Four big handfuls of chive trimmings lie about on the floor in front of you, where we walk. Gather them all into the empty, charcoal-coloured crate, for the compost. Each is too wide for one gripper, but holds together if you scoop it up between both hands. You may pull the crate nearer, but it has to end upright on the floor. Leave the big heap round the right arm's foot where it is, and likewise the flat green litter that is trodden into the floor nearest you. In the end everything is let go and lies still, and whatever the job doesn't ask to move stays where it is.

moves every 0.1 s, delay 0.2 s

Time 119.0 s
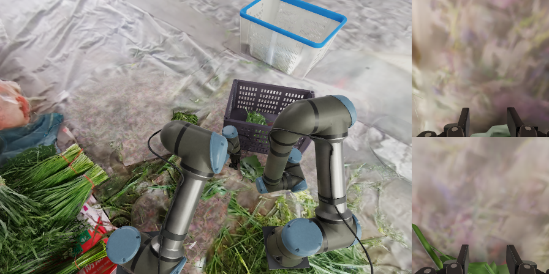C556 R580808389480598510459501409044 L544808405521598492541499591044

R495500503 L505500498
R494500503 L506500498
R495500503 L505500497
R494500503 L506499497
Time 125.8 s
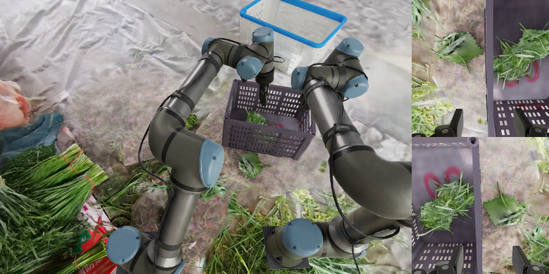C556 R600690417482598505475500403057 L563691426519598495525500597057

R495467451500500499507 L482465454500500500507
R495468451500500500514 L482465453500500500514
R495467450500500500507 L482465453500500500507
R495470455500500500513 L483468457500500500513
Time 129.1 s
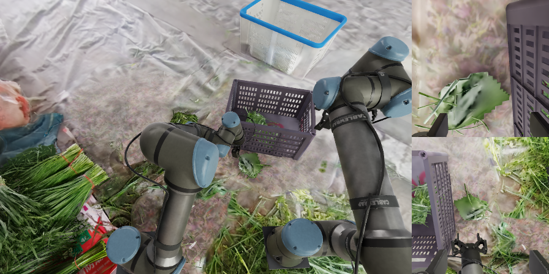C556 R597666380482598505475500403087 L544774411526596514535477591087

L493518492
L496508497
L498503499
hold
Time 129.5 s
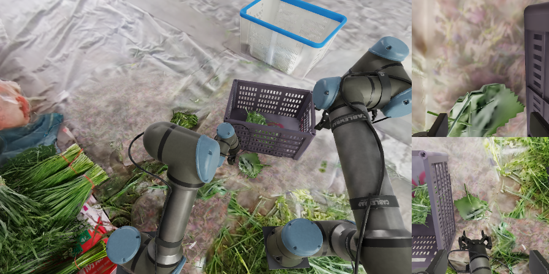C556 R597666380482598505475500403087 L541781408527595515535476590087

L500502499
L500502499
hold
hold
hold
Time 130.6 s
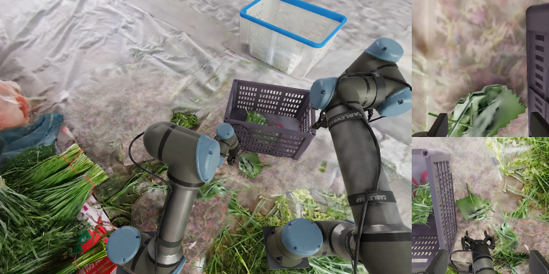C556 R596671385482598506474501404087 L541782408527595514535476591087

R492557536500504500500
R490565536500504500500
R489572533500505501500
R487577529499505501500
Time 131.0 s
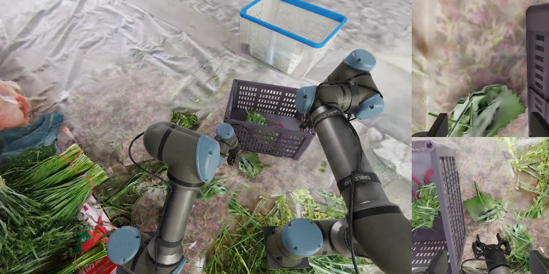C556 R593690398482598507469501405087 L541782408527595514535476591087

R487581523499505501500
R486583517499505500500
R487584510500505500500
R487583502500505500500
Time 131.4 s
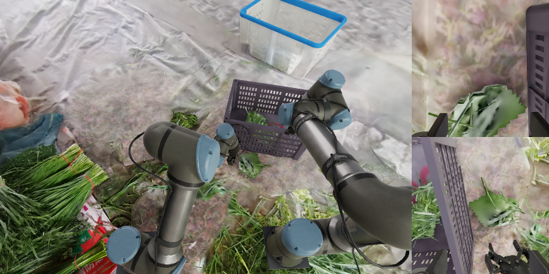C556 R588719407482598508463501407087 L541782408527595514535476591087

R488581494500505501500
R489576487500505501500
R491571480500506501500
R492563475500505501500
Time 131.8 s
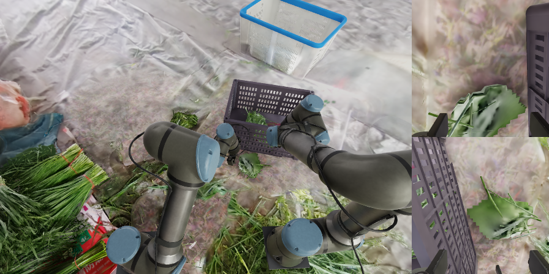C556 R584749407482598510457501410087 L541782408527595514535476591087

R494557471500505501500
R495549470500504501500
R496542469499504501500
R498534469499504500500
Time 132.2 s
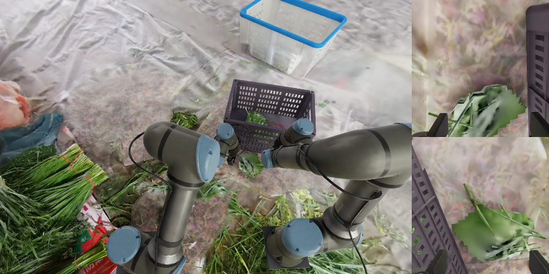C556 R581770397481598511452501413087 L541782408527595514535476591087

R499527471499504500500
R500521474500503500500
R500516479500502501500
R500511484
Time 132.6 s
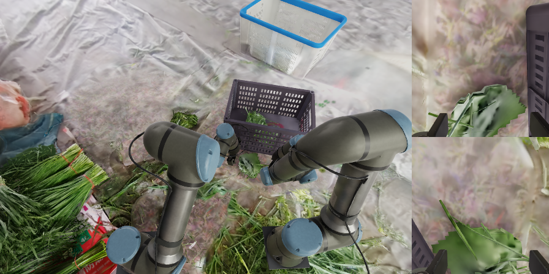C556 R580781387481598512447500415087 L541782408527595514535476591087

R500506490
R500503495
R500501497
hold
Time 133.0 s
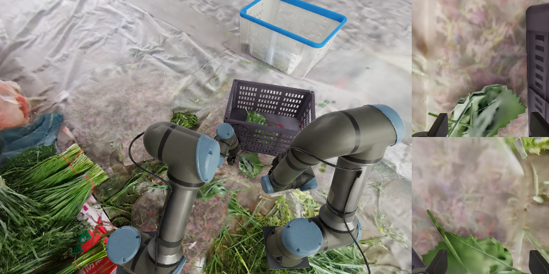C556 R581783383481597512447500415087 L541782408527595514535476591087

hold
hold
hold
R501502503500501500480 L500502504501500500481
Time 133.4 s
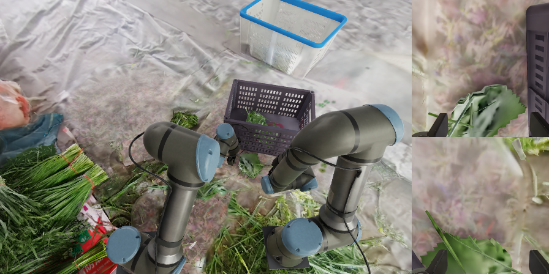C556 R581784383481597512447500415087 L541782408527595514535476591087

R501503507500501500480 L500504507501500500481
R502505509500501500480 L501505510500500500481
R503505509 L501504511
R503506508 L501504511
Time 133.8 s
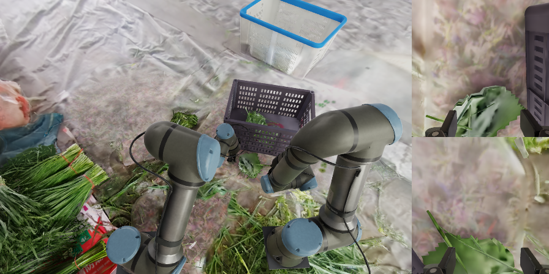C556 R581784385481597512446500416068 L541783409527595515535476590068

R503505508 L500504510
R502506507500500500481 L500505510500500500481
R503506508500500500481 L500505510500500500481
R502507508500500500481 L501506510500500500482
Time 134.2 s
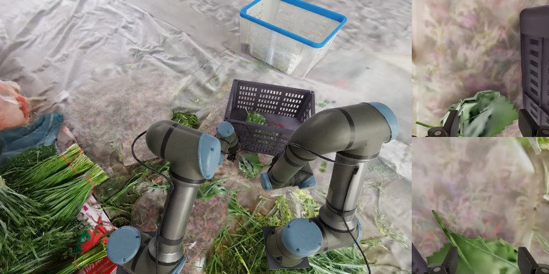C556 R582786387481597512446500416067 L541785413527595515535476591066

R503507508 L501505510
R502507507 L501506510
R502505508 L500505509
R502507505 L500507506
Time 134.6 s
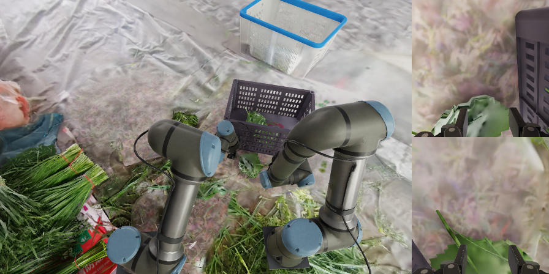C556 R582789390481597512446500416048 L541787416527595515535476591048

R502510503 L500508504
R501512502 L500510503
R501511502 L500510504
R501511502 L500510504
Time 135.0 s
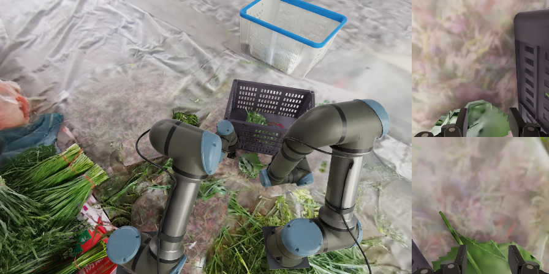C556 R583792392481597512446500416048 L541790418527595514535476591048

R501510501 L501509503
R500510501 L501509502
R501511500 L500510501
R501512500 L500510501
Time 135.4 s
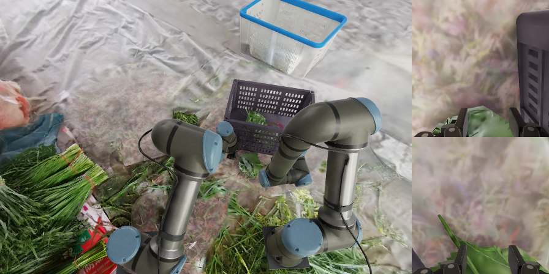C556 R583795393481597512446500416048 L541793419527595514535476591048

R501512500 L500510501
R500511500 L500510501
R500510500 L500510501
R500510500 L500510501
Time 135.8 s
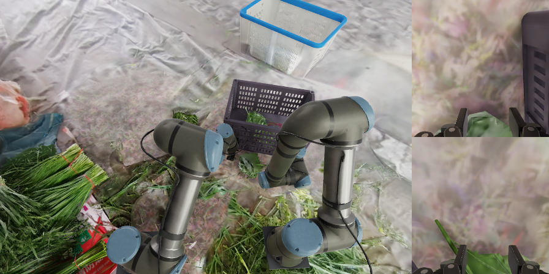C556 R583799393481597512446500416048 L541797419527595514535476591048

R500511500 L501510502
R500512500 L501510502
R500511500 L500510501
R500511500 L500510500
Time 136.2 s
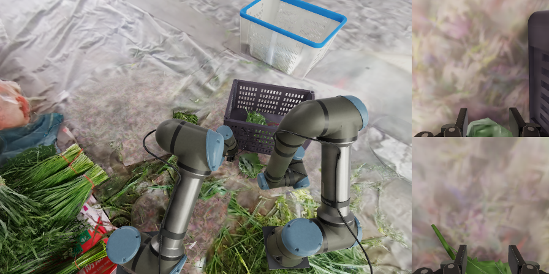C556 R583803393481597512446500416048 L541801419527595514535476591049

R500511500 L501510500
R498510502 L503509500
R496509503 L505507499
R495505504 L506504499
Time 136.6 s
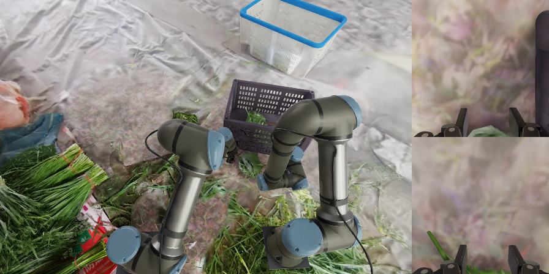C556 R583807393481597512446500416048 L542805419527595514535476591049

R496503503 L505502499
R496501504 L505500499
R496501504 L504500499
R496501503 L505499499
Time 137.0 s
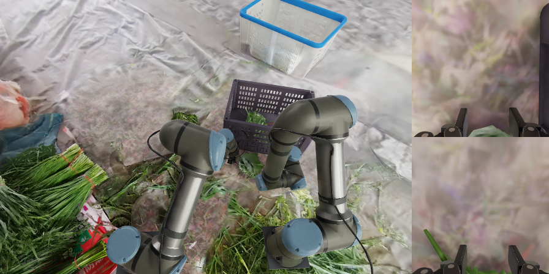C556 R581808394481597512446500416048 L543806418527595514535476591049

R497501503 L505499499
R497501503 L505499499
R496501503 L504500499
R496500503 L504500498
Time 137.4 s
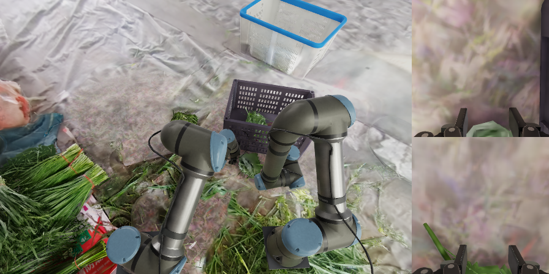C556 R579808396481597512446500416048 L545806417527595515535476590049

R496500503 L505500498
R496500503 L505500498
R496500503 L505500499
R496500503 L504500498
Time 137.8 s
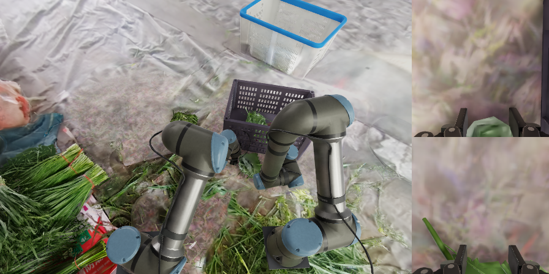C556 R578808397481597512446500416048 L547806417527595515535476590049

R496500503 L505499498
R495500503 L505499497
R495500504 L506499497
R495500504 L506499497
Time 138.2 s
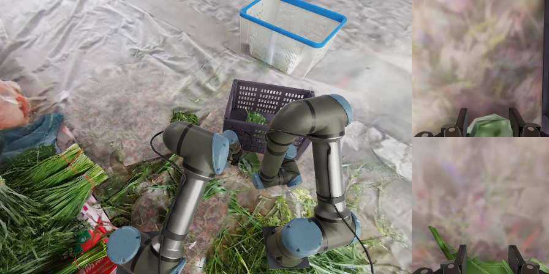C556 R576808397481597512446500416048 L548806416527595515535476591049

R495500504 L506499497
R500500500 L500500500
R500500500500500500500 L500500500500500500500
R501500500 L499500500
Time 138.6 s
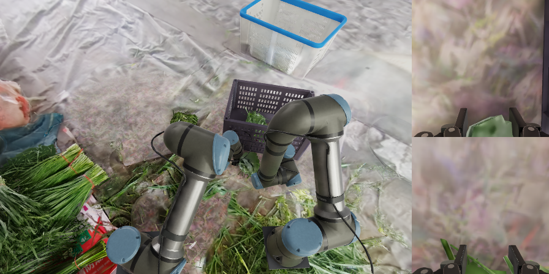C556 R576808398482598512446500416048 L548806416526595515535476591049

hold
R499498501 L501498499
R498496502 L503496499
R498491502 L503491499
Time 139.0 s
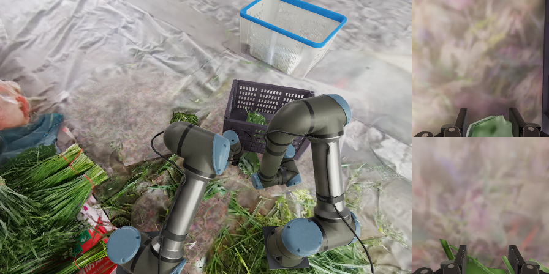C556 R576808398482598512446500416048 L548806416526595515535476591049

R498487502 L504486499
R498489502 L504488499
R498495502 L503493498
R498499502 L503497498
